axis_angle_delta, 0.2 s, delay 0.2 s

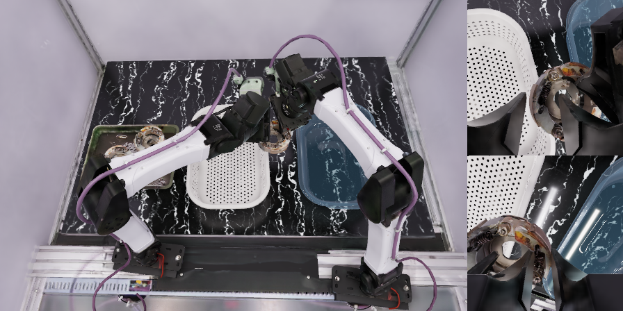R 353 -42 198, 33 26 -91, 51 -86 -5, 20. L 334 26 213, 75 -26 -61, -12 -96 26, 41. Camera -161 -2 973, 47 10 -88, 13 -99 -4

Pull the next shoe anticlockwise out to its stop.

right gripper: 0.0
left position: -0.1 0.3 -1.2; rotation: 0.46 0.76 0.46 1.4; gripper: 4.1
